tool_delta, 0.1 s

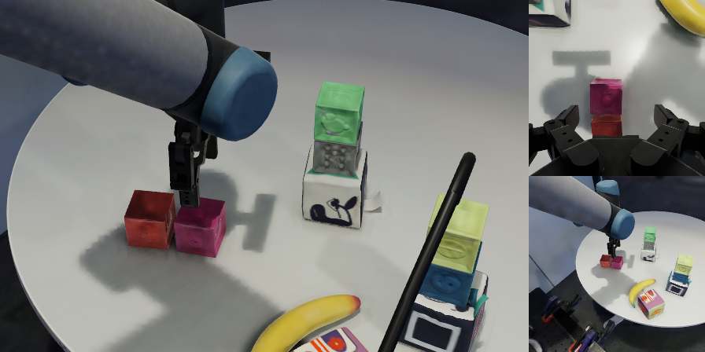R -78 620 717, 0 100 0, -18 0 -98, 85. Camera 750, 0 65 76, 100 0 0

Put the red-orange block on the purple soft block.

R425483529500500496501
